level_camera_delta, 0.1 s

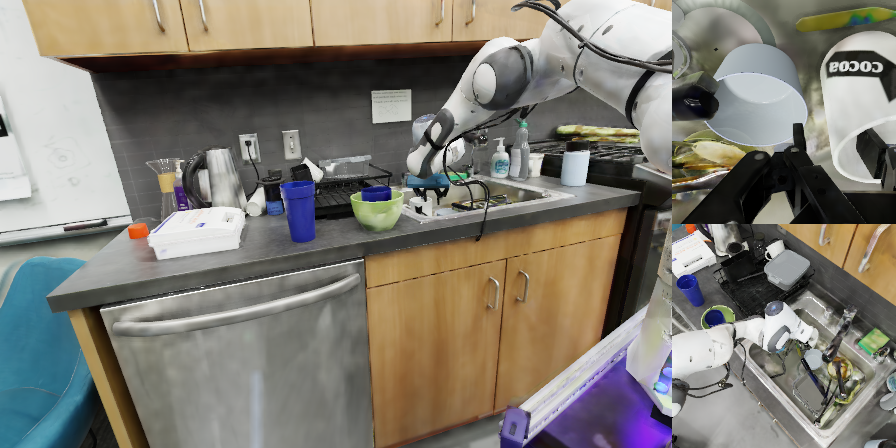R 338 330 1189, 19 90 39, -91 1 41, 44. Camera 434, -3 31 95, 100 8 0

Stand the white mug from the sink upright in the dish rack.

R500516513503501501496
